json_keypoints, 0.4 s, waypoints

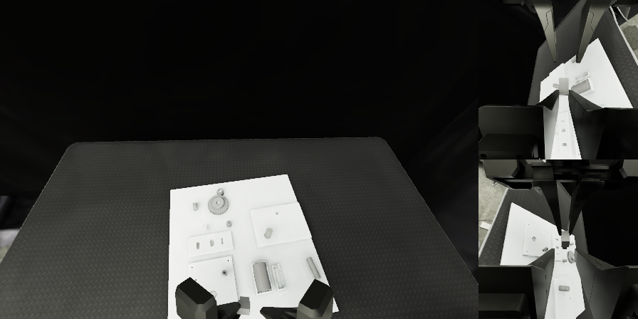R 237 -34 177, 53 72 -45, 65 0 76, 25. L 253 20 168, 53 -72 -45, -64 0 -76, 10. Camera 232 25 602, 61 -6 -79, -7 -100 3
{"right": {"points": [174.2, -120.1, 231.7, 222.4, -33.9, 159.9, 252.1, -33.7, 194.4]}, "left": {"points": [189.0, 105.6, 221.9, 243.5, 19.6, 156.6, 262.8, 19.7, 179.5]}}

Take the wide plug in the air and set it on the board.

{"right": {"points": [186.0, -99.5, 221.6, 236.1, -13.5, 150.8, 265.2, -13.7, 185.8]}, "left": {"points": [189.1, 105.4, 222.1, 244.6, 19.7, 157.6, 262.1, 19.7, 178.4]}}
